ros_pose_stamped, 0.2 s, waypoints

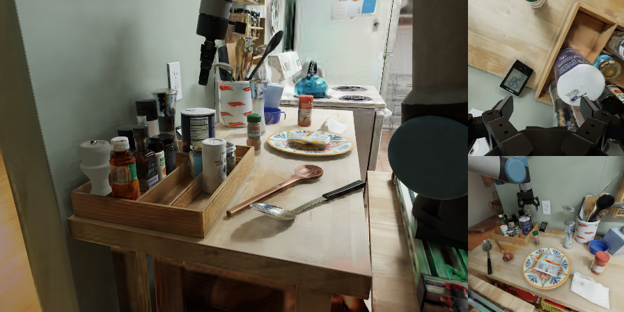R 593 -75 217, 18 11 -98, -54 84 0, 85. Camera 128 645 311, 44 -84 -34, -89 -46 0
pose: {position: {x: 0.5934, y: -0.0751, z: 0.2169}, orientation: {x: -0.278, y: 0.955, z: 0.028, w: 0.102}}
gripper: {position: 0.0849}

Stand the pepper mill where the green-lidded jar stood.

pose: {position: {x: 0.6354, y: -0.0009, z: 0.2497}, orientation: {x: -0.335, y: 0.936, z: 0.036, w: 0.099}}
gripper: {position: 0.0850}
